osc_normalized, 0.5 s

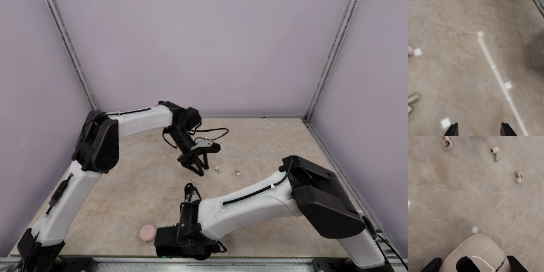R 147 -31 62, 76 -18 -63, 25 -81 53, 56. L 304 0 86, -40 -53 -75, -90 39 20, 37. Camera -179 -11 642, 77 1 -64, 1 -100 -1

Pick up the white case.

[-0.045, -0.100, 0.049, -0.449, -0.077, 0.337, -0.12, -0.330, -0.063, 0.131, -0.212, 0.274, -0.217, 0.14]
